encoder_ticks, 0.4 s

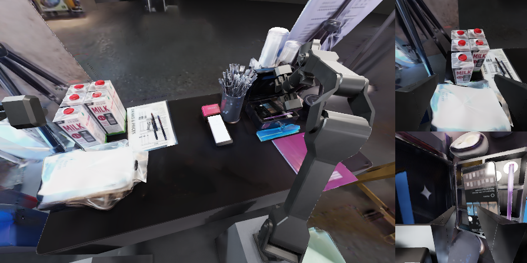R joints -30 125 114 -48 -6 63, 483 -539 139, 50 -17 -85, -86 -2 -51, 33. L joints 0 69 75 -44 0 1, 352 279 296, 79 0 -62, -1 -100 -1, 86. Camera 24 -80 535, 63 -13 -77, -20 -98 0
1704,3468,3349,1504,1977,2764,33,2046,2833,2900,1547,2049,2054,86

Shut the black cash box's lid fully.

1723,3387,3217,1758,1917,2860,33,2046,2833,2900,1547,2049,2054,86
